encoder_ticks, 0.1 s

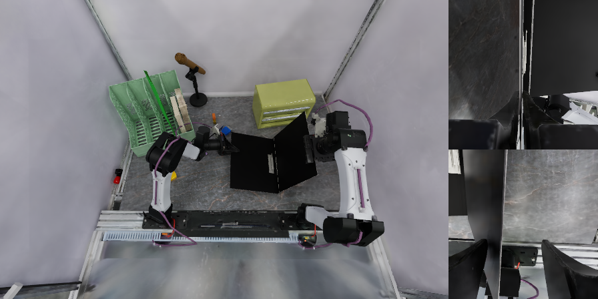R joints -6 66 77 -79 -2 -9, 202 -324 219, 38 -1 -93, 6 -100 3, 61. L joints -25 121 53 43 50 -66, 336 -20 56, 20 -94 -27, -1 -28 96, 2. Camera -165 7 948, 49 3 -87, 1 -100 -3
1979,2802,2921,1155,2028,1945,61,1764,3426,2654,2533,2617,1299,2

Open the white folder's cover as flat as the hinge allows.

1834,2921,2918,1209,1993,1814,60,1764,3426,2654,2533,2617,1299,0
